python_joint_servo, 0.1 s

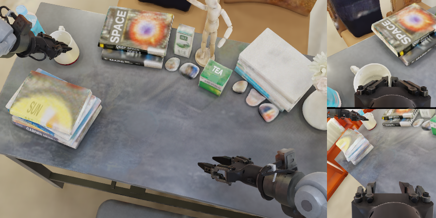R joints 31 12 -98 122 99 -19 -6, 360 -99 176, 25 70 -67, 56 -67 -49, 55. L joints 155 47 -70 -43 -94 3 35, 668 405 79, 50 -36 -79, -57 -82 0, 8. Camera 118 -30 1077, 37 8 -92, 21 -98 0
right.servo_j([0.544, 0.204, -1.702, 2.127, 1.730, -0.334, -0.102])
right.gripper.move(0.055)
left.servo_j([2.712, 0.828, -1.213, -0.758, -1.644, 0.059, 0.604])
left.gripper.move(0.008)

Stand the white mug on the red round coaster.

right.servo_j([0.489, 0.307, -1.704, 2.076, 1.823, -0.247, -0.113])
right.gripper.move(0.050)
left.servo_j([2.714, 0.826, -1.215, -0.752, -1.641, 0.058, 0.610])
left.gripper.move(0.024)
